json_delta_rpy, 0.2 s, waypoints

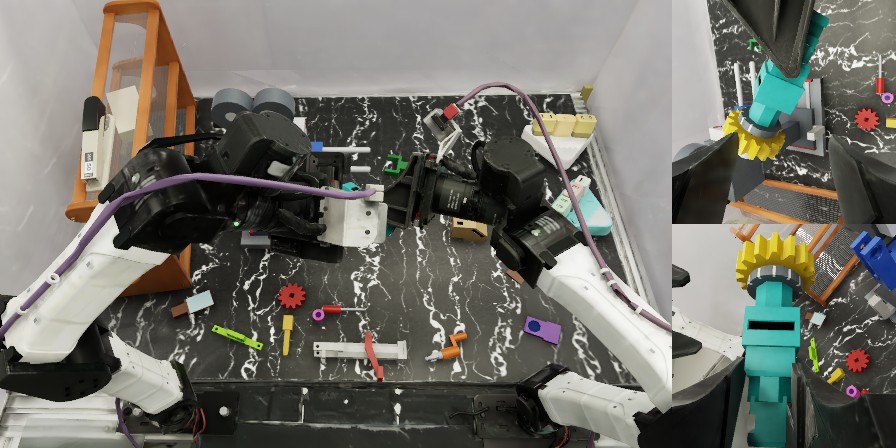R 225 -23 321, 32 94 -11, 63 -30 -71, 34. L 189 39 378, 42 -61 -67, -82 7 -57, 67. Camera -172 -4 921, 52 4 -85, 2 -100 -4

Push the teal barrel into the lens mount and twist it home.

{"right": {"position": {"x": -0.4, "y": -0.2, "z": 0.7}, "rotation": {"roll": 0.0, "pitch": -0.2, "yaw": -0.4}, "grip": 0.00}, "left": {"position": {"x": 2.5, "y": -2.9, "z": -8.9}, "rotation": {"roll": 9.7, "pitch": -8.8, "yaw": -7.3}, "grip": 0.75}}
